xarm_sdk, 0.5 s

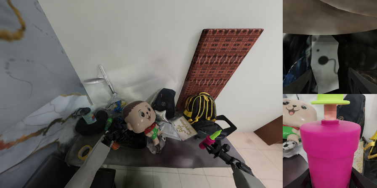R 427 -466 163, 79 61 0, 61 -79 0, 46. L 543 232 129, 67 -39 -64, -69 -65 -33, 55. Base. Camera 153 60 878, 79 1 -61, 0 -100 0
right.set_servo_cartesian([426.8, -466.1, 163.0, -143.7, -89.8, 1.2])
right.set_gripper_position(438)
left.set_servo_cartesian([542.9, 231.6, 128.5, -152.8, -44.4, -66.6])
left.set_gripper_position(519)
base.move(0.0, 0.0, 0.0)

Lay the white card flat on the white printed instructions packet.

right.set_servo_cartesian([426.7, -466.1, 162.9, -144.2, -89.8, 1.7])
right.set_gripper_position(304)
left.set_servo_cartesian([549.7, 235.3, 133.0, -152.0, -44.4, -66.8])
left.set_gripper_position(518)
base.move(0.0, -0.1, 0.0)
